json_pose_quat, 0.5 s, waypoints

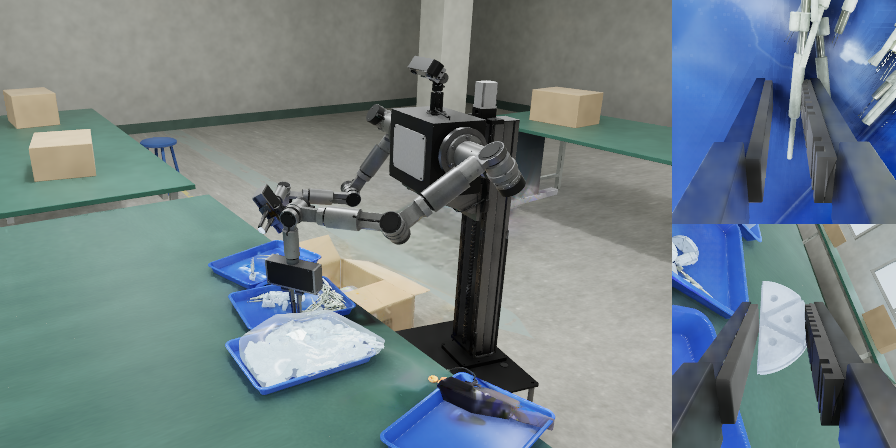R 530 -172 164, 48 86 -18, 54 -12 84, 19. L 519 175 18, -7 -7 -99, -68 73 -1, 12. Camera 942 1677 864, -32 -88 -34, -94 34 0
{"right": {"position": [0.530, -0.172, 0.164], "rotation": [0.016, -0.389, -0.663, -0.640], "gripper": 0.019}, "left": {"position": [0.519, 0.175, 0.018], "rotation": [0.046, 0.365, -0.930, 0.022], "gripper": 0.012}}

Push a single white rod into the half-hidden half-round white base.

{"right": {"rotation": [0.017, -0.389, -0.663, -0.639], "gripper": 0.000}, "left": {"position": [0.518, 0.177, 0.018], "rotation": [0.047, 0.367, -0.929, 0.022], "gripper": 0.000}}
